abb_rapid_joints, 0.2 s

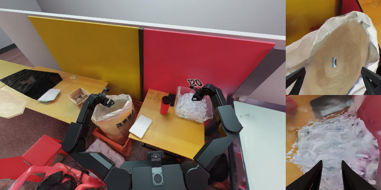R joints -119 48 119 -48 -118 51 83, 544 -406 165, 24 25 -94, 73 -68 0, 34. L joints 100 -55 -78 71 97 -19 -73, 564 332 177, 50 -38 -78, -60 -80 0, 99. Camera -68 70 942, 66 -3 -75, -6 -100 -1
T_ROB_R: MoveAbsJ [-119.2,48.5,118.7,-48.0,-117.9,50.6,82.5], vmax, fine, tool0;
T_ROB_R: g_MoveTo 34.5;
T_ROB_L: MoveAbsJ [100.1,-55.3,-78.1,71.2,96.7,-19.4,-73.1], vmax, fine, tool0;
T_ROB_L: g_MoveTo 98.8;

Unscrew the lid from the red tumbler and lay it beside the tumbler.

T_ROB_R: MoveAbsJ [-121.1,48.7,119.1,-52.5,-117.1,43.2,82.1], vmax, fine, tool0;
T_ROB_R: g_MoveTo 43.9;
T_ROB_L: g_MoveTo 100.0;
